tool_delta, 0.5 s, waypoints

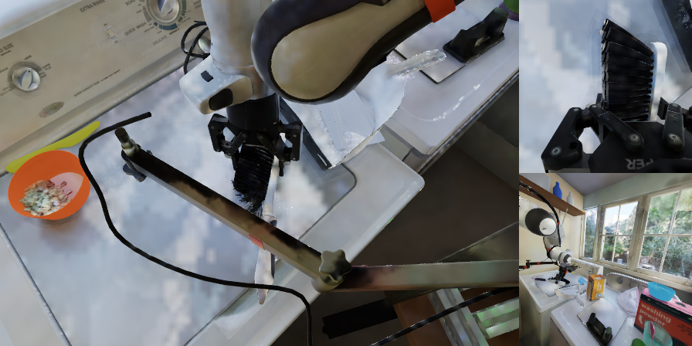R 3 500 266, 7 97 -25, 97 -13 -21, 72. Camera 533, 0 89 46, 100 0 0

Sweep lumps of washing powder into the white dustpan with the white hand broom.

R497499464507507538460
